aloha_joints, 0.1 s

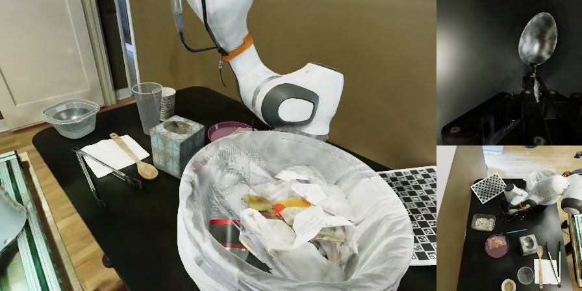R joints -8 50 -16 -99 8 140 133, 558 -267 16, -17 -6 -98, 34 -94 0, 5. Camera 126 -487 498, 55 62 -56, 76 -64 5
[-0.146, 0.875, -0.278, -1.732, 0.140, 2.439, 2.318, 0.06]

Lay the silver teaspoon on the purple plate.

[-0.141, 0.851, -0.284, -1.738, 0.136, 2.419, 2.319, 0.00]
